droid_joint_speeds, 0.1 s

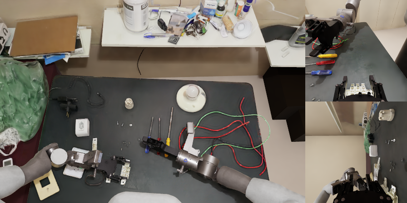R joints 30 55 -78 -101 129 6 28, 368 -1 132, 42 91 0, 0 0 -100, 31. L joints -70 60 121 -95 -50 -33 -41, 267 83 72, -16 -93 -34, -98 17 0, 55. Camera 48 -16 1198, 42 -1 -91, -2 -100 0

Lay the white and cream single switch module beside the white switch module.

[-0.01, 0.00, 0.01, 0.00, -0.01, 0.00, 0.00, 0.55, 0.00, 0.01, 0.00, -0.01, 0.00, 0.00, 0.00, 0.20]
